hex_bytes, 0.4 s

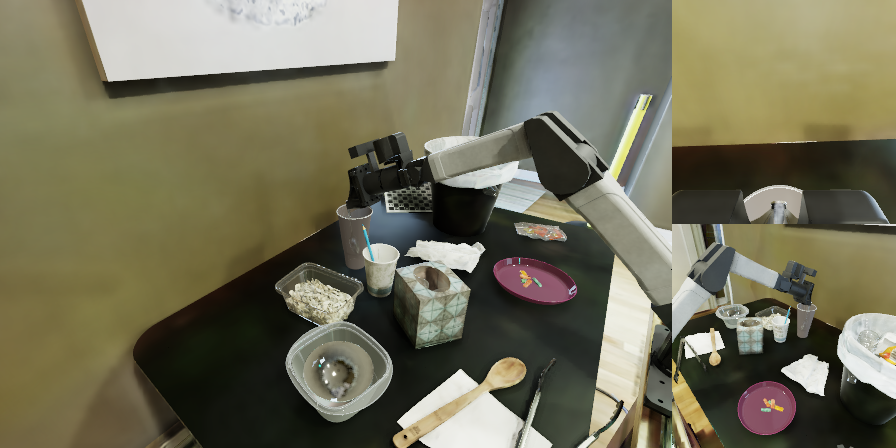R 31 360 798, -67 41 62, 68 0 74, 8. Camera 546, -1 46 89, 100 3 0

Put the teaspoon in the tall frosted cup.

7977FA8278137E07E4FFF
